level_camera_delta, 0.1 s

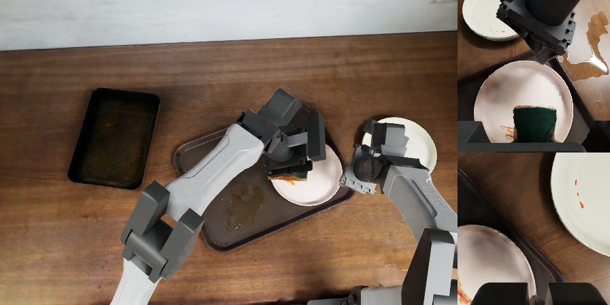R 288 885 264, -5 93 36, 90 20 -39, 0. L 145 835 292, 63 78 -5, -5 -2 -100, 37. Camera 926, 1 93 36, 100 -1 0

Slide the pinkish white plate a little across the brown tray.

R505499500498502497500 L500500500500500500463
